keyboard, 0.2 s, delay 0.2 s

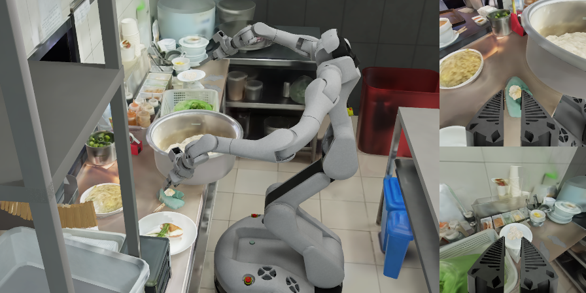R -83 1216 2759, -66 61 43, 55 0 84, 43. L -213 1403 1877, -38 81 44, 81 5 58, 47. Base. Camera 1491, 0 54 84, 100 0 0

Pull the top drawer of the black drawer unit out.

L> a5 r10 s27 k5 q3 j5 x10
